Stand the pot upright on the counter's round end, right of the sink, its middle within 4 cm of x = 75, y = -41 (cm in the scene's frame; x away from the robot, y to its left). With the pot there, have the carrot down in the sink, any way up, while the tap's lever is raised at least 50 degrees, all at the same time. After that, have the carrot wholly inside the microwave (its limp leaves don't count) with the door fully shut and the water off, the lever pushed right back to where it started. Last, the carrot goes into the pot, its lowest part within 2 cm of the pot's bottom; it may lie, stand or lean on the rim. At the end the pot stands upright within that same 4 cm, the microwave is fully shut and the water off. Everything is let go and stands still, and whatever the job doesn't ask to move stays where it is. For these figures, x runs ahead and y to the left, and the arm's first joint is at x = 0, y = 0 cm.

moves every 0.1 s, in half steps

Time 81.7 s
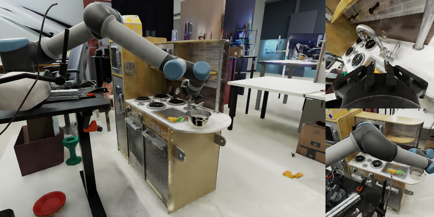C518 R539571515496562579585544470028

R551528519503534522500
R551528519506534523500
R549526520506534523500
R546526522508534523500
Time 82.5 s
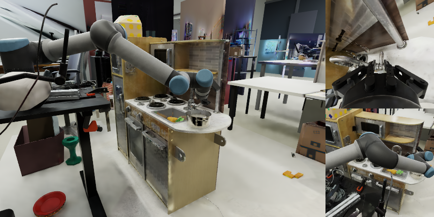C518 R557576520513557581552566446028

R518518517508518516500
R513516516506514513500
R506514513504508509500
R501514509503504505500
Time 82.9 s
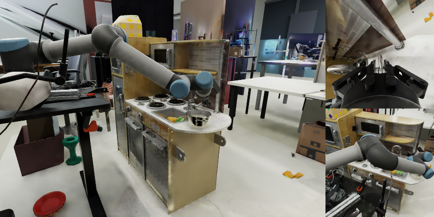C518 R559577522517555582543571444028

R497512507
R494512506
R494512506
R496512505
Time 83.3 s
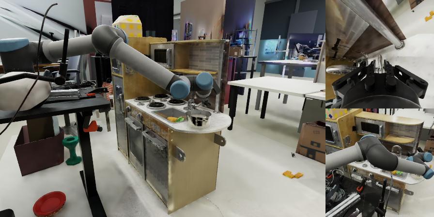C518 R559578522516555582543571444028

R498508504
R497504502
hold
hold
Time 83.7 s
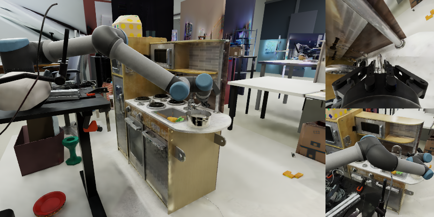C518 R559579523516554582542572444028

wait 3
R503502508
R506506516
R506512520
R504514517
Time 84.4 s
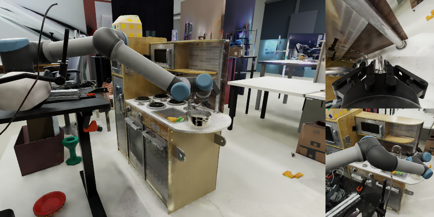C518 R560579525516554582543571444028

R503514515
R502512513
R502512511
R501512509
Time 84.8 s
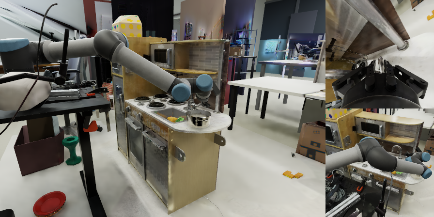C518 R560580527516554582543571444028

R501514509
R499514510
R499512510
R501512509
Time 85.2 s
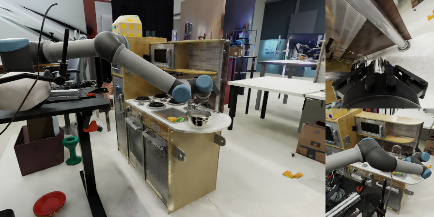C518 R561581529516554582543571444028

R500512507
R499512506
R499510506
R499512506
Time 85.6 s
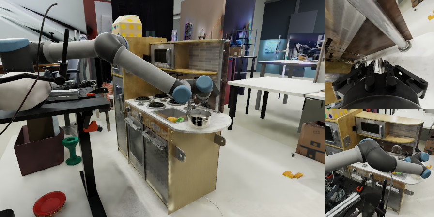C518 R561582530516554582543571444028

R499512506
R498512504
R498510504
R499510506
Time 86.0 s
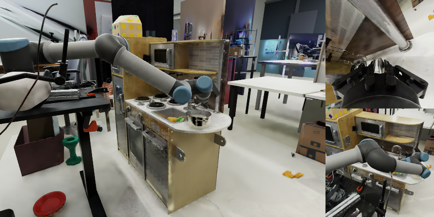C518 R561582531516554582543571445028

R499510506
R499512506
R499512503
R501512504
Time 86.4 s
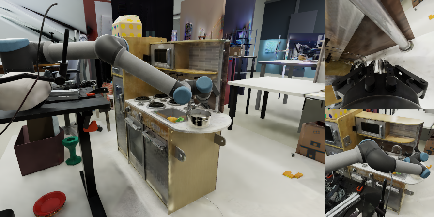C518 R561583532516554582543571445028

R499510503
R498510504
R498508501
R498508501
R497508499
R497508499
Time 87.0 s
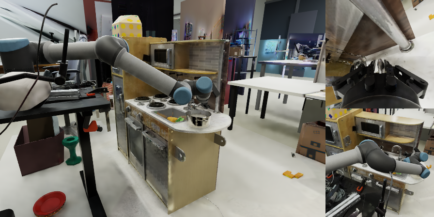C518 R561584532516554582543571445028

R497506499
hold
R496494498498490487500
R495484496494482473500
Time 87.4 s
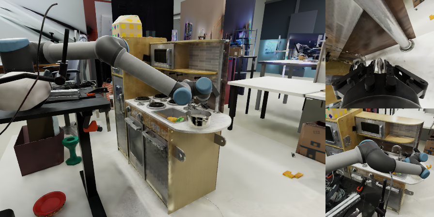C518 R561584532516554582547569445028

R494476494492476462500
R494470492492476462500
R491468489493476461500
R488466486494476463500
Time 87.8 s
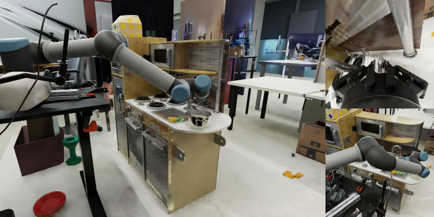C518 R559581531516555582570553452028

R487466484494476463500
R486466483493476461500
R487472484494482470500
R492478488496488479500
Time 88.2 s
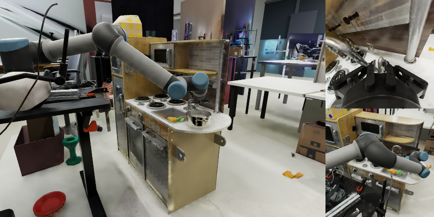C518 R555578529516554582585536460028

R496482491498492487500
R497484492498492487500
R497484492498494487500
R497484492498494489500
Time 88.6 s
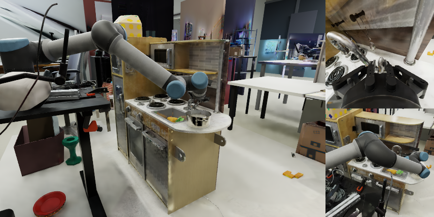C518 R554577528516554582589529464028

R497484492498494489500
R500484493499494491500
R500486493499496491500
R500486493499496491500
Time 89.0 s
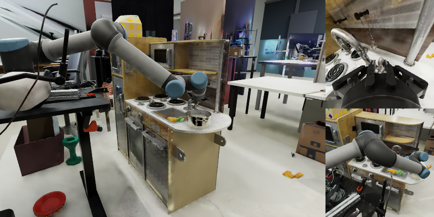C518 R553577528515554583591524467028

R500486493499496491500
R500486493499496491500
R500486493497496492500
R497486492497496492500
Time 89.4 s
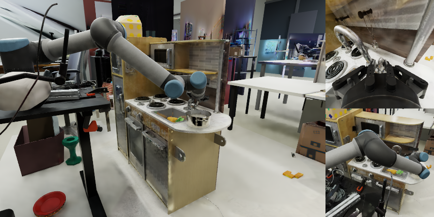C518 R553577527515555582593520469028

R500486493499496491500
R498486494499496491500
R500486493499496491500
R498488494497496492500
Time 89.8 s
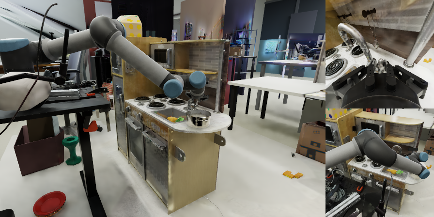C518 R552577527516555582595516472028

R501488494
R504486495
R505486497
R505486497
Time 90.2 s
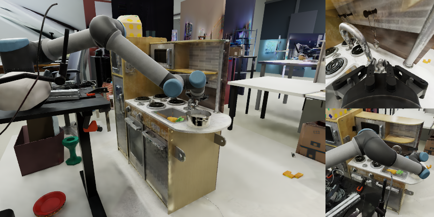C518 R552576526516555582595514472028

R503490498
R502494499
hold
hold
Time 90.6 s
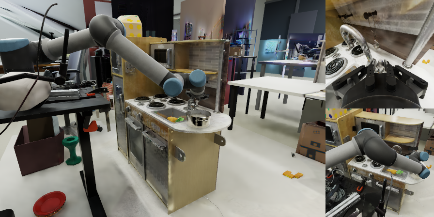C518 R552575526516555582595514472028

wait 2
R508502504503508512500
R517502511507516524500
R522508514508522533500
R519514518506522534500
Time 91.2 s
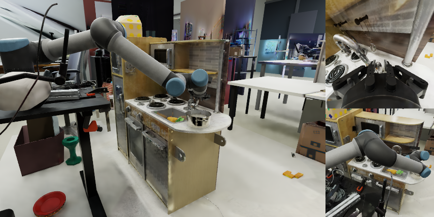C518 R555574527517554582589528464028

R517522518506522534500
R515526519506522534500
R509524513506514523500
R506524513506512523500
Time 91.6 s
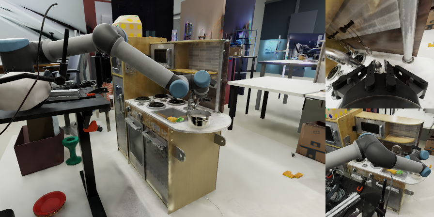C518 R558576529517554582578544455028

R505526511506512523500
R505526511504514524500
R504526509503514522500
R503526508503514522500
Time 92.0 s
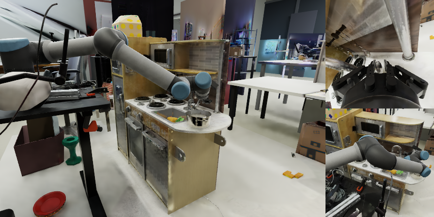C518 R560578531517554582567554450028

R504528509504514524500
R500524507503508515500
R499524506503508515500
R499524506504508517500
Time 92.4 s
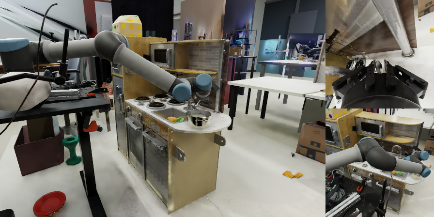C518 R561580531517554582558562447028

R499526506504512521500
R499524506502510518500
R496524505502508513500
R496524505501504509500
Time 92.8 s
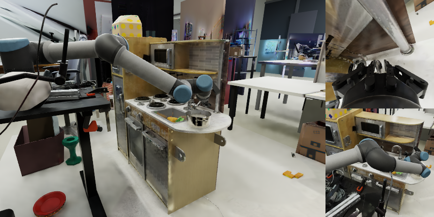C518 R562582532517554582549568445028

R495524503502502506500
R495522503
R495522503501502504500
R495520503
